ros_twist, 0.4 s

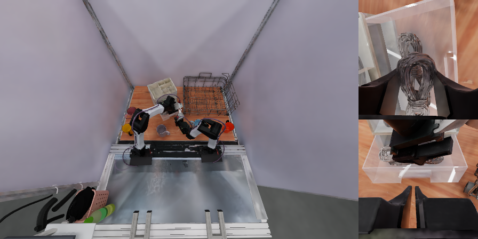R 299 2 90, 89 44 -10, 44 -90 0, 5. L 412 34 61, 44 -40 -80, -89 -26 -36, 48. Camera -164 3 936, 47 -4 -88, -4 -100 2

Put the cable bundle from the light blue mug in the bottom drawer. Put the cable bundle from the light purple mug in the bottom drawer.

right_twist: {linear: {x: 0.000, y: 0.000, z: 0.000}, angular: {x: 0.00, y: 0.00, z: 0.00}}
right_gripper: {position: 0.004}
left_twist: {linear: {x: -0.001, y: 0.002, z: -0.005}, angular: {x: 0.00, y: 0.00, z: 0.01}}
left_gripper: {position: 0.010}
